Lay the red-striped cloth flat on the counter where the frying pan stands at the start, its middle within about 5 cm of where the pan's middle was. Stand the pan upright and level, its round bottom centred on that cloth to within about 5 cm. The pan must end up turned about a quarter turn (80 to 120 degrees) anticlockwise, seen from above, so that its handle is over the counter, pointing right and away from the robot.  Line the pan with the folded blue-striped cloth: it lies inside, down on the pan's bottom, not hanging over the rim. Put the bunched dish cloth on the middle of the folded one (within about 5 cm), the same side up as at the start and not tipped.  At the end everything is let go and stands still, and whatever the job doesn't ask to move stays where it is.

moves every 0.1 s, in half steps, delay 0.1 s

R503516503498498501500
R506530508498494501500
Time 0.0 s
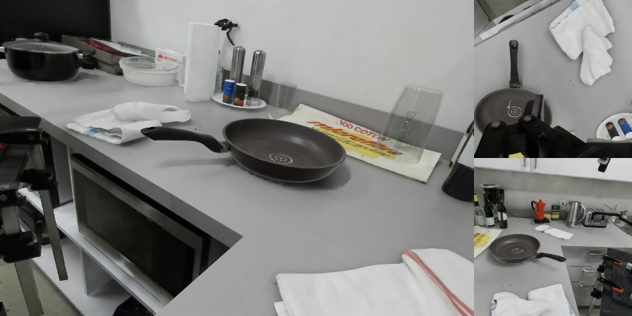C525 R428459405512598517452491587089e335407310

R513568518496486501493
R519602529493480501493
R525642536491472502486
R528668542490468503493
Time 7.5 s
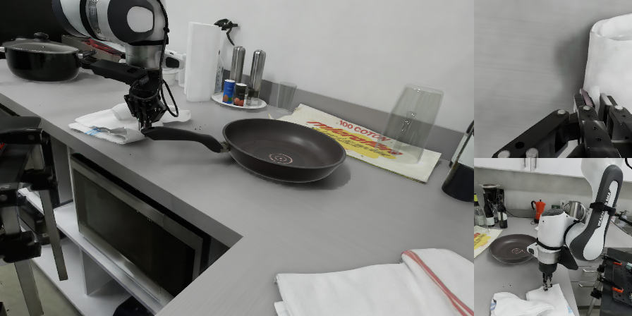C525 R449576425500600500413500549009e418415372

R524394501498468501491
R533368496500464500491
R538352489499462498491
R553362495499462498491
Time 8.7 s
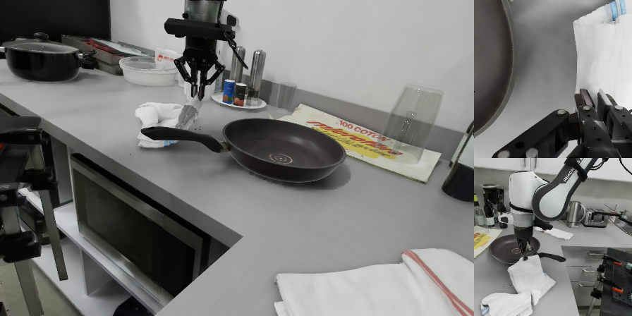C525 R483550434502600499400502507009e422413362

R630494487501506504491
R624492474503512503491
R621490467503514503491
R619496465507514496491
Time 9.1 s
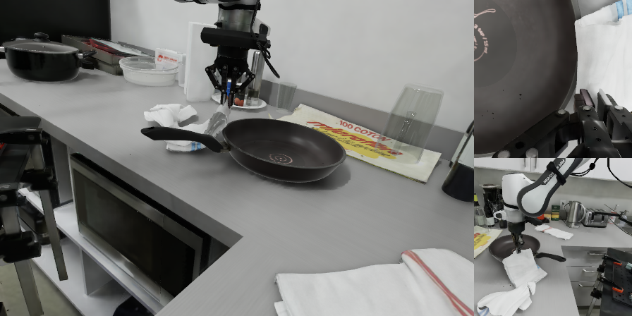C525 R502552432502600498401502511009e431421363

R619504468511514491491
R620516472516512482491
R625524478519510473491
R628532479516506479491
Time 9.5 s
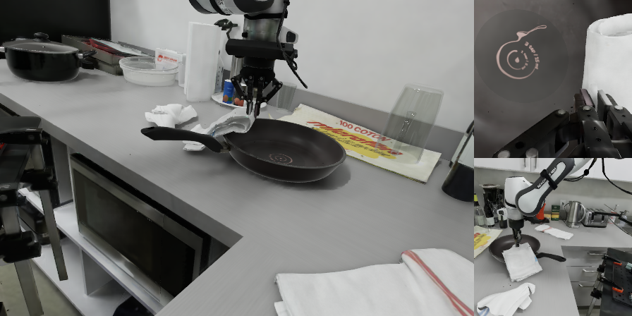C525 R519555426507600501402507520009e437427362

R628536476511502485491
R634536476506500492491
R641538478505496493491
R638540478505494496491
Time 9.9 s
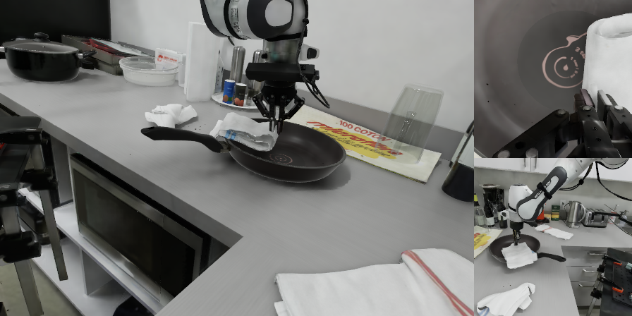C525 R538563422515599505404513525009e444439362

R633540478503494497491
R618534482503494500491
R603528486503494500491
R587522492504494502491
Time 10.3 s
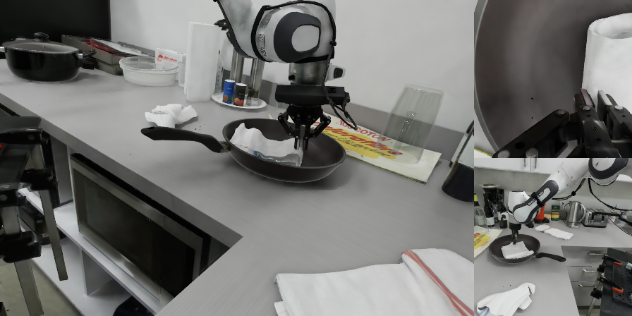C525 R553571417516599504404515525009e450455362

R574516495506494500491
R552504500507494502523
R535496505507494502523
R518492506507494502523
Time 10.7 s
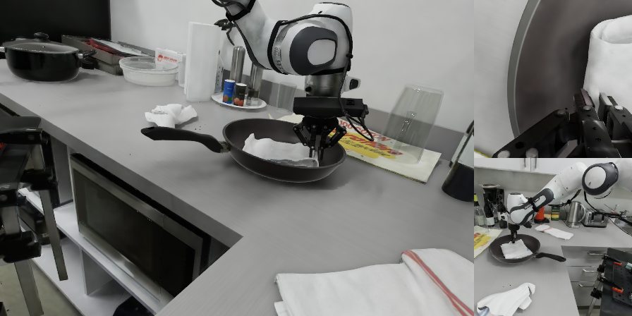C525 R561574416517598503404516525014e452466362

R506492508507494505514
R499494508507494505505
R494494508507494505500
R495494507505496503500
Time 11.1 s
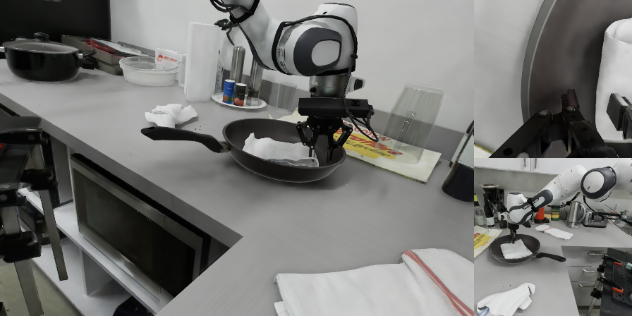C525 R563574416517598504404516524033e452469362

R497494503
R497494500
R499494498
R499494496
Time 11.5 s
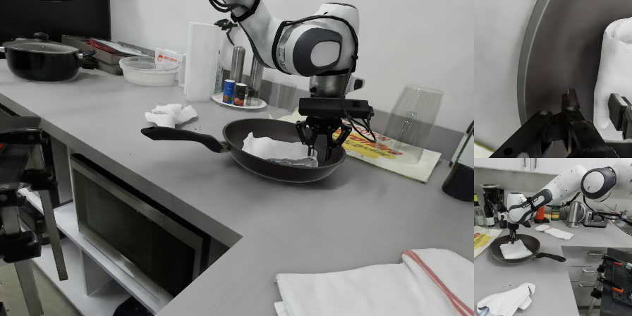C525 R563573417516598507404514523032e452469362

R500496494
R499496496
R499496496
R499496496
R499496496
R499496496
R499496498
R499496498
R499496498
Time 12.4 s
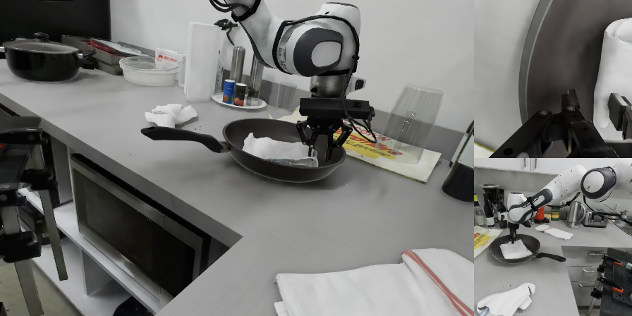C525 R563573417516598507404514523032e452469362

R499476498
R499456498
R486416502
R473384505
R423388520500510506507
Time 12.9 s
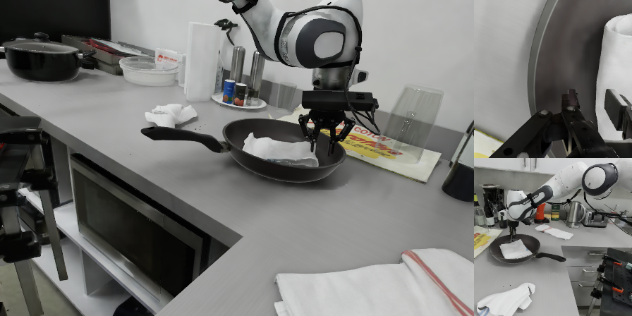C525 R564567417517598507404515523032e451464362

R374402533499522508507
R332436542499532511512
R310462547498536510506
R301478546498538507511
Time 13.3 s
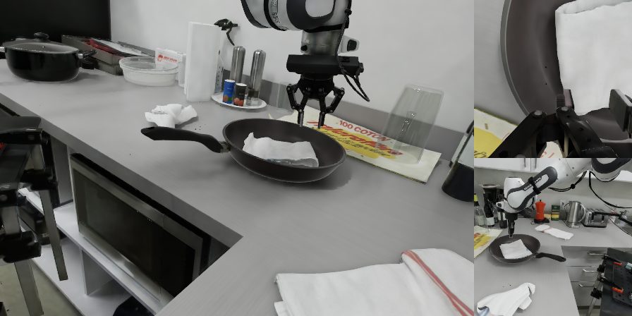C525 R550553423513599506405511530043e446445362

R306486543498538504506
R316482539500538503511
R325474540501538502506
R330470543503540500511
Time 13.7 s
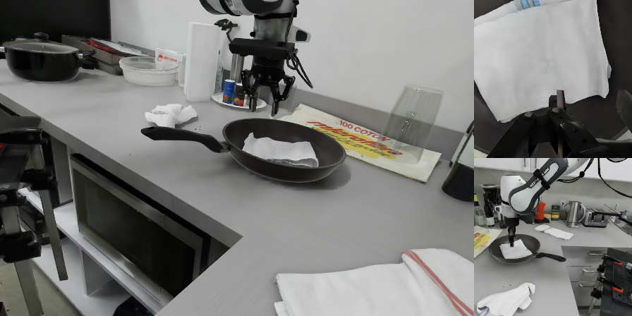C525 R520553432507600502410506544056e436429366

R334468548502540499505
R338468552503538497510
R339468557504538499506
R341468560504538499512
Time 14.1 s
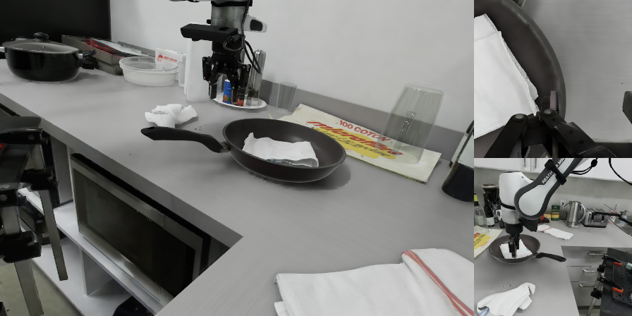C525 R493550438504600499419504558066e424418368

R344468563504538499508
R347468566506538498512
R346468569506538498506
R358470570507536499510
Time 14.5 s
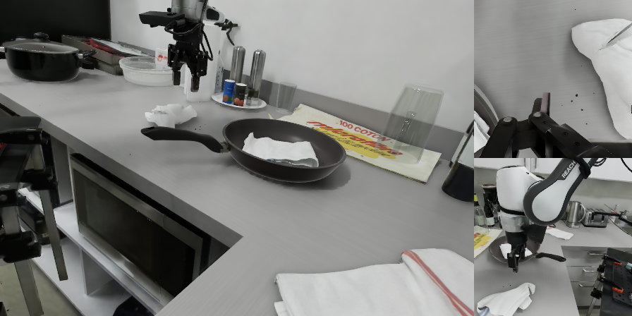C525 R467548445501600497430503571080e413411370

R369472568507534499505
R404474560509528498505
R433478551509522498500
R465480542509516498500
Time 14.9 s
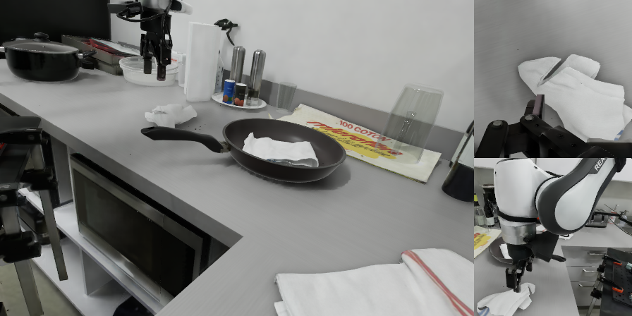C525 R446546451499600496440502580087e405407371

R485482538509512498500
R498484535507510496500
R504486536507508496500
R504486536507506496500
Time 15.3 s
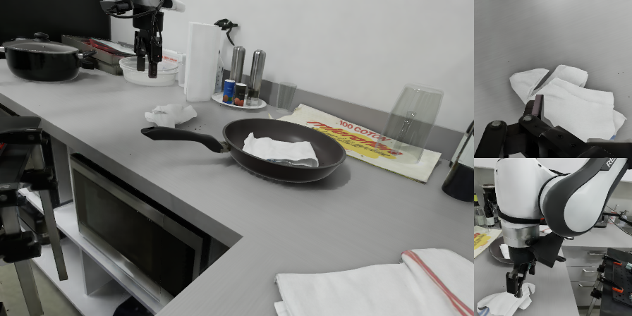C525 R442546452498600496443502582088e403406371

R504486536507506496500
R504486536507506496500
R504486536507506496500
R505486535507504496500
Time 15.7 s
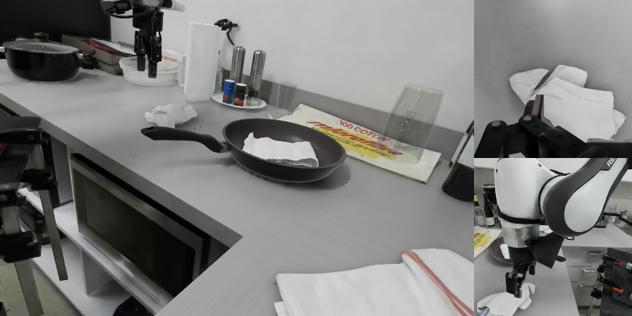C525 R442545452498600497444502583088e403406371

R505490527506502498500
R505496519
R505500509
R503504503
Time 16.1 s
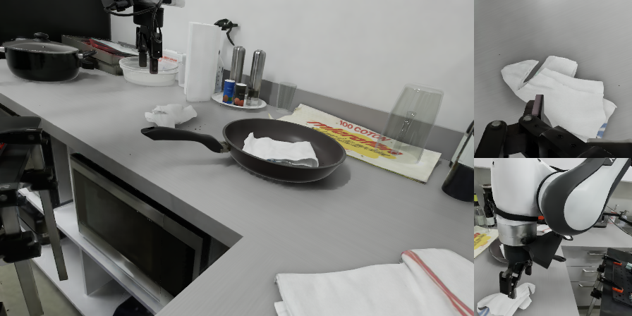C525 R442543456500600500445500583088e402406371

R503506500
R502506499
R502506499
R502506499
R502506499
R503506500
R503504500
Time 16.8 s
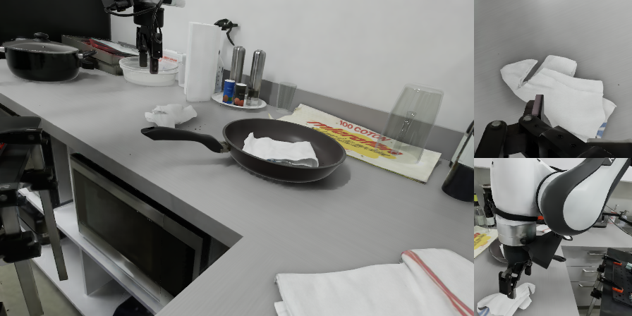C525 R442544456500600500445500583088e403406372

hold
hold
hold
hold
hold
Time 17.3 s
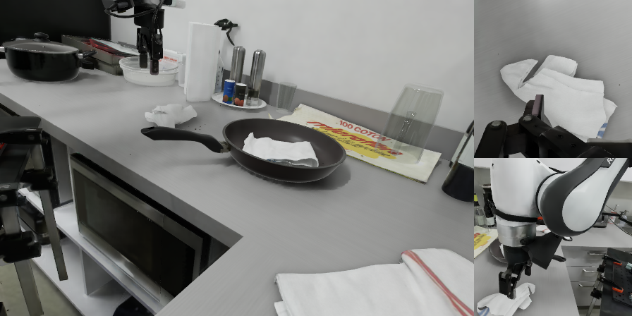C525 R442544456499600500445500584088e403407372

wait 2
R508514501500486500500
R518526500500472500500
R538552502500446500500
R555574503500426500500
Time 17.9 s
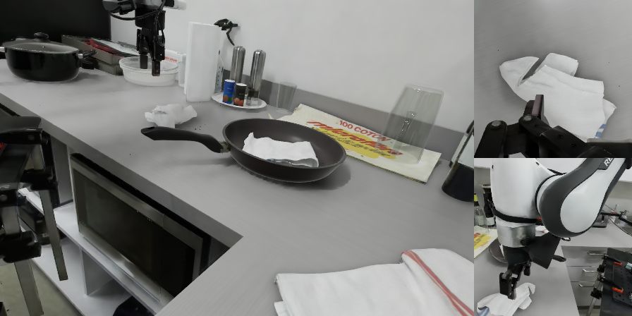C525 R443545456499600500439500579088e404408373

R565592506499412498500
R566602510500404500500
R551598514500422500500
R537592516502442499500
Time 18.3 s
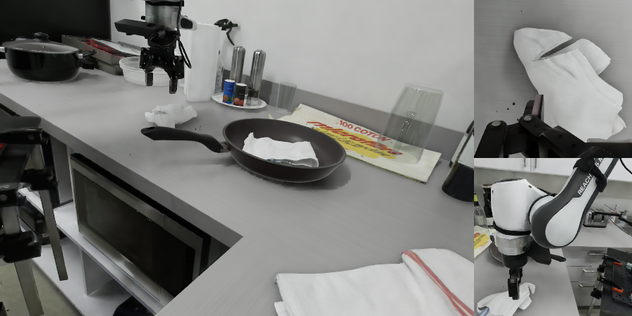C525 R452557455499600499413500549088e413415377

R520586517502466499500
R507582515502480499500
R503572513502488499500
R505562509500492497500
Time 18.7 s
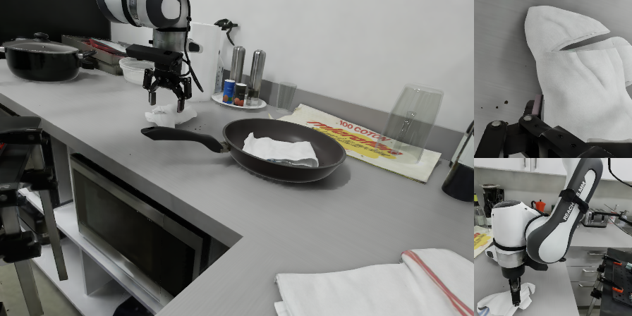C525 R455571456499600500406499534088e420424381

R505538506500492497460
R507518505499494496460
R505502506499494496460
R505492503499494496460
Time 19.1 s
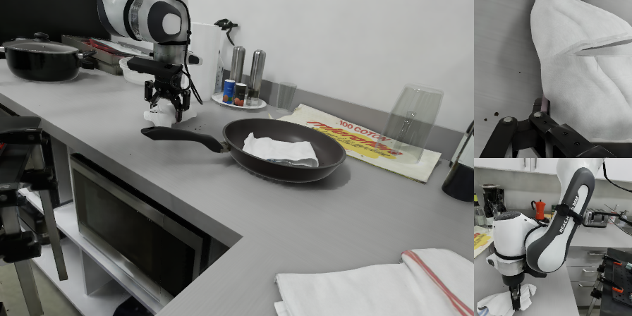C525 R455577457498600500406498534072e422428383

R503492500499494496460
R500494494497494497460
R498496491497494497460
R498496491497494497460
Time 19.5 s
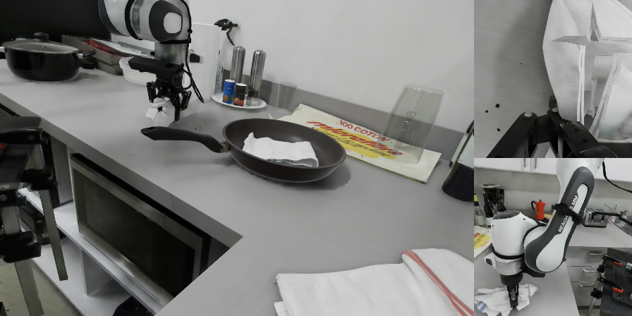C525 R456576458499600501406498533050e422429384

R497496490497494497460
R497498490497494497460
R497498490496496498460
R497498490
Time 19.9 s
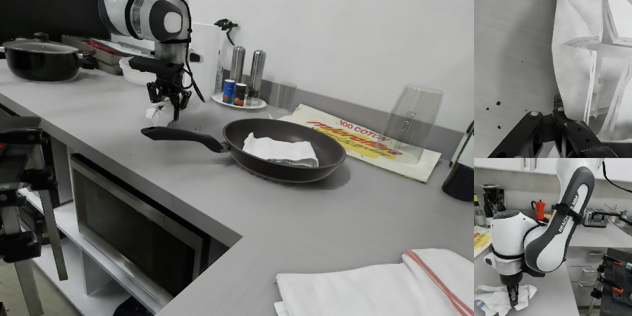C525 R456576458499600501405499532045e422428384

R497498490
R497498490
R495498491
R496498493
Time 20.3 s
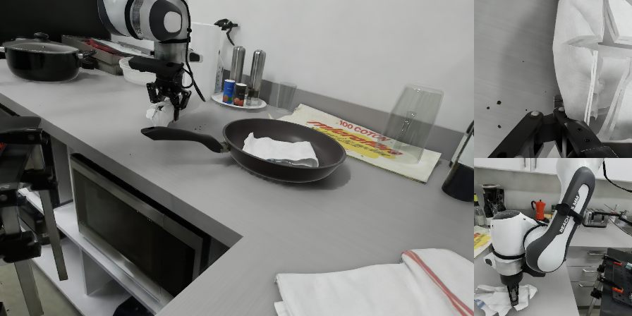C525 R456576458500600500405500531044e422428384

R496498493
R498498494
R497498497
hold
